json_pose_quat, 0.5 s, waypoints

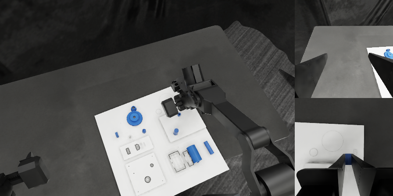R 440 -268 53, 42 2 -91, 8 -100 1, 9. L 353 248 281, 75 -1 -66, -2 -100 0, 86. Camera 169 -34 789, 40 -14 -90, -36 -93 -1
{"right": {"position": [0.440, -0.268, 0.053], "rotation": [0.003, -0.976, -0.040, -0.213], "gripper": 0.009}, "left": {"position": [0.353, 0.248, 0.281], "rotation": [0.003, 0.911, -0.009, 0.413], "gripper": 0.086}}

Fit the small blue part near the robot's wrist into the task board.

{"right": {"position": [0.363, -0.099, 0.058], "rotation": [-0.037, -0.983, -0.032, -0.179], "gripper": 0.000}}
